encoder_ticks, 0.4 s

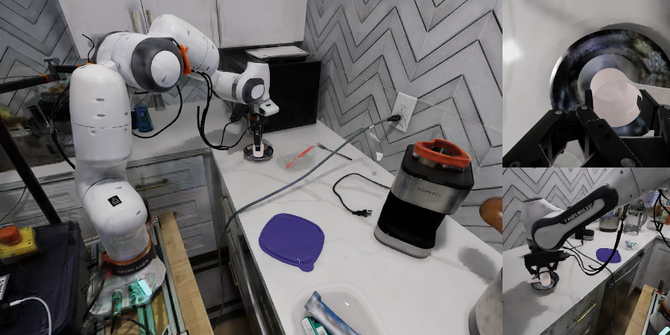R joints 18 13 9 -111 -3 125 59, 548 264 53, -1 0 -100, 53 85 0, 48. Camera 120 -563 592, 35 74 -57, 90 -44 -2
2248,2199,2146,788,2013,3473,2722,48

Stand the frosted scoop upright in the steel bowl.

2248,2199,2146,788,2013,3473,2722,62
